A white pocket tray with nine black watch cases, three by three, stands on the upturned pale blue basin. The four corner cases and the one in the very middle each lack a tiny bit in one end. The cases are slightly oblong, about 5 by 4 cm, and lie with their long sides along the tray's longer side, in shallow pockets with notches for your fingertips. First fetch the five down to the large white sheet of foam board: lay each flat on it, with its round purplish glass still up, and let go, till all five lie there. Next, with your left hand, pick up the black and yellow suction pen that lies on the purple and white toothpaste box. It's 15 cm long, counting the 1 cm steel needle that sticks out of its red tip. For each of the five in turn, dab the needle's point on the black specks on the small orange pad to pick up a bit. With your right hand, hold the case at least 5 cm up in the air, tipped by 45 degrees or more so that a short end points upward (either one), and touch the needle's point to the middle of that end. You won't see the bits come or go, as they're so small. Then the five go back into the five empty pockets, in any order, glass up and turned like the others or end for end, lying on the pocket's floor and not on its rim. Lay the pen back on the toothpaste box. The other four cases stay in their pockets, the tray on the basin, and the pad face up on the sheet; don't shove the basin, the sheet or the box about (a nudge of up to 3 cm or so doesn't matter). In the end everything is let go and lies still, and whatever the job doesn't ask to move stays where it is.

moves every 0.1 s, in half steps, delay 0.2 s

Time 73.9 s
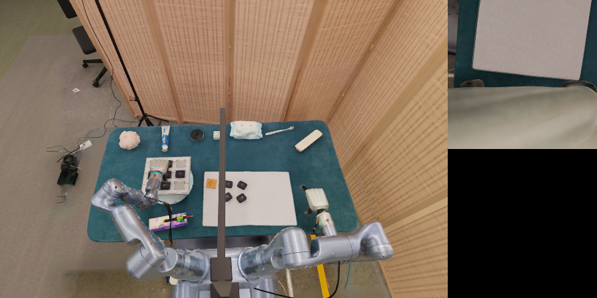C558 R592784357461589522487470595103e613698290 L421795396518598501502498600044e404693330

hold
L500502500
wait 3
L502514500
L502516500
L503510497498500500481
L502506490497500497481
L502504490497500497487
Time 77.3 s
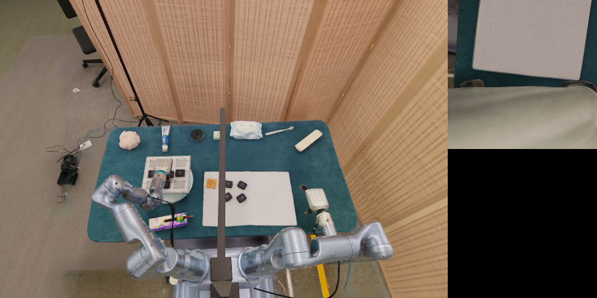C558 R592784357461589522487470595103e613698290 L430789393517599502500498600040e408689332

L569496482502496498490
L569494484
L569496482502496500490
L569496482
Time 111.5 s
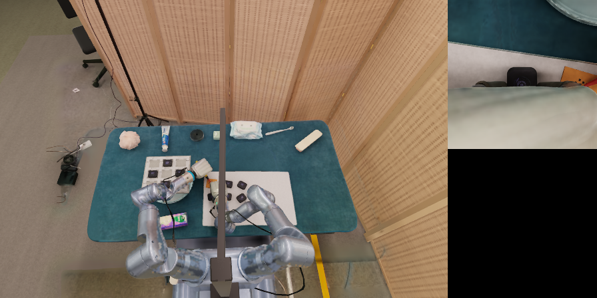C558 R482812374452587493484499599039e536725337 L469809406501598518582489556012e428715338

R548474525504516528490e555492512 L523460505502500492493
R551482527506516530490 L533458507502500492493
R554486526504518531490 L541458507504502491493
R553484528504518531490 L543460507504502491493
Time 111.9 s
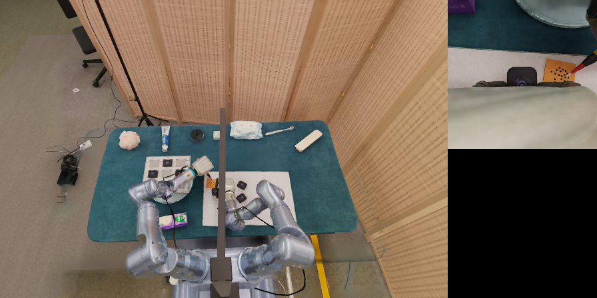C558 R490806379433575501496495600039e546723339 L473802407504598519582486556012e428710340

R551484527505518534490 L544464505502502490493
R550486525505516534490 L547464508502500488493
R550488525505516532490 L545464508502500488493
R551486527505518532490 L546464506502502488493
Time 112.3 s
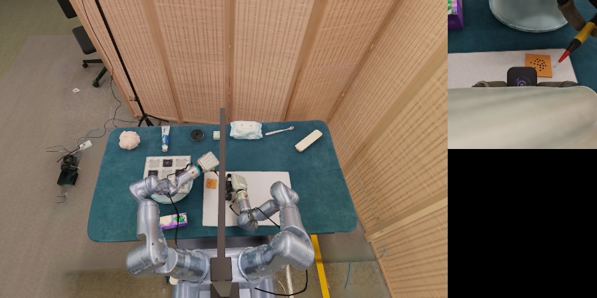C558 R500802384417555513511493599039e559726337 L482794408512597521581478555012e430706341

R550486525504518531490 L545464508504502491493
R550486525504516531490 L546466506502500490493
R532494515503508517490 L528478504502500492493
R528496512503508515490 L524484503501500494493
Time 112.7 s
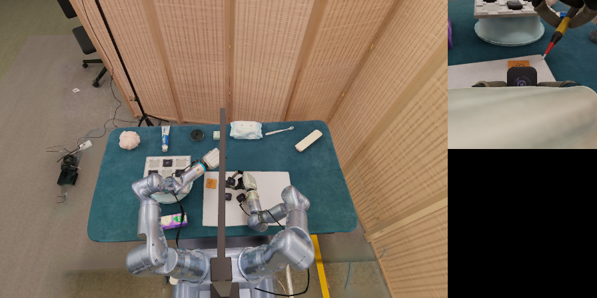C558 R510799390409532526526495596039e568728333 L492787410519596523580472553012e433704342

R526490514504510521490 L528486502501500494493
R532492515502510519490 L533484499501502494493
R517496508502506511490 L521492498
R513496507501504506490 L517498497
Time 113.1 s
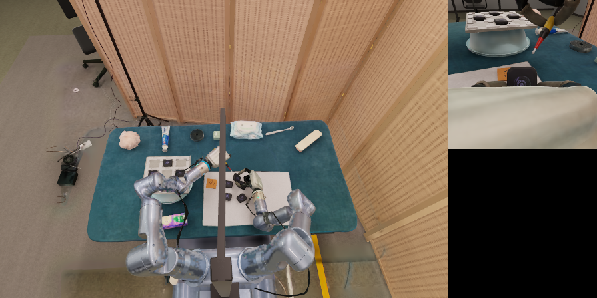C558 R516797392407520532532497595039e573730331 L497783410522594524579468552012e434704342

R509496506500504508490 L517504496
R511496506501504506490 L518504494500500498493
R509496504501504506490 L515504495
R507496504501502506490 L513502497
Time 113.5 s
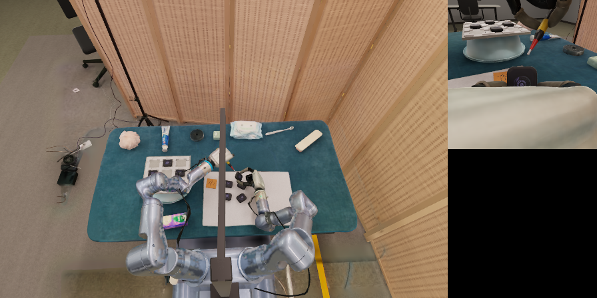C558 R518797394408516535535498594039e574730329 L500783410523594525579467552012e436704342

R507498504501502504490 L513502497
R507498504501504504490 L511502496500500498493
R507498504501504504490 L511502496
R504498501 L506502499
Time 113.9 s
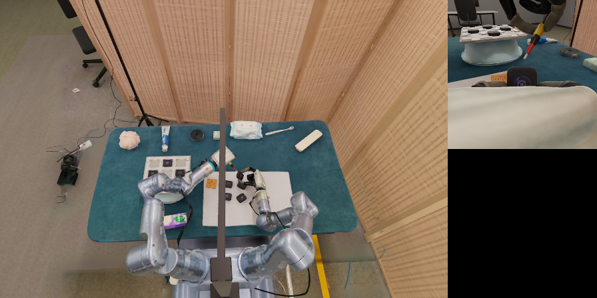C558 R520796395408512537537499593039e575730329 L503783409524594525579466552012e437705342

hold
hold
hold
L500504502
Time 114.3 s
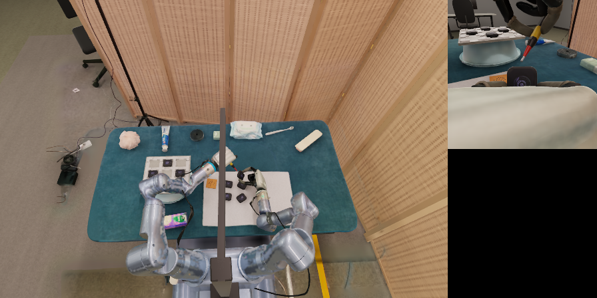C558 R520796395408511538538499592039e575731328 L504783409524594525578466552012e438705342

L500506502
L500508500
L500508498
L501508496
L500508498
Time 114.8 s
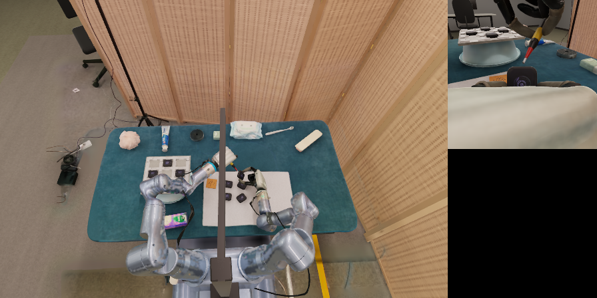C558 R520796395408511538538499592039e575731328 L504784409525594525578466552012e438706342

L500508498
L500508498
L500500500
L500500500
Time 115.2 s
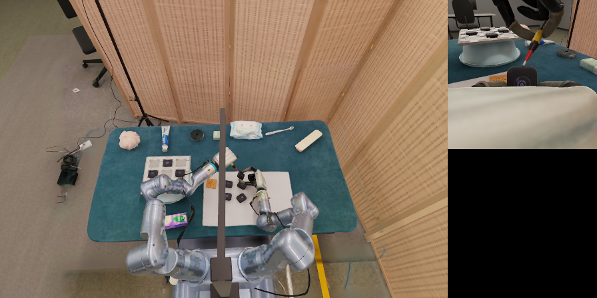C558 R520796395408511538538500592039e575731328 L505785409525594525578465552012e439707342

hold
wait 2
L495494505
L487488512
R487504495500494492490 L474488515
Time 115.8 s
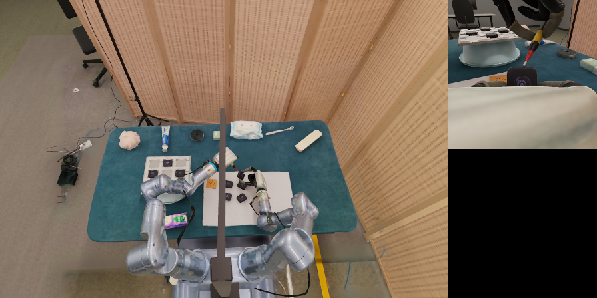C558 R520796395408511538538499592039e575731328 L504785409524594525578466552012e438706342

R476508489499490484490 L462492516501500504493
R465512480497486475490 L450506512498498508493
R458514475495484468490 L447516507498498510493
R454514474495484466490 L449526497496498509493
